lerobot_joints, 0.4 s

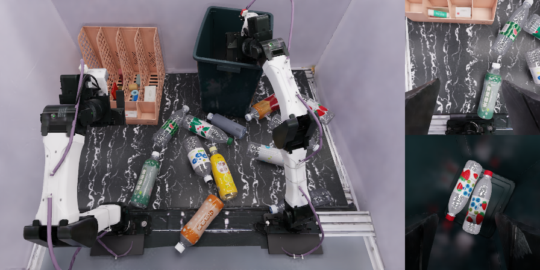R joints 17 133 150 -53 -4 8, 564 -118 289, 76 29 -58, 27 -96 -13, 80. L joints 0 68 89 -68 0 0, 266 307 315, 70 1 -71, 1 -100 0, 88. Camera -178 13 947, 51 0 -86, 0 -100 0
{"right_j1.pos": 16.7, "right_j2.pos": 132.5, "right_j3.pos": 150.4, "right_j4.pos": -53.5, "right_j5.pos": -4.1, "right_j6.pos": 8.0, "right_grip.pos": 90, "left_j1.pos": -0.1, "left_j2.pos": 67.9, "left_j3.pos": 89.0, "left_j4.pos": -67.6, "left_j5.pos": 0.1, "left_j6.pos": 0.2, "left_grip.pos": 100}

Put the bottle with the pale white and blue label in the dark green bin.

{"right_j1.pos": 15.5, "right_j2.pos": 120.0, "right_j3.pos": 142.9, "right_j4.pos": -42.7, "right_j5.pos": -4.0, "right_j6.pos": 13.7, "right_grip.pos": 70, "left_j1.pos": -0.1, "left_j2.pos": 67.9, "left_j3.pos": 89.0, "left_j4.pos": -67.6, "left_j5.pos": 0.1, "left_j6.pos": 0.2, "left_grip.pos": 100}
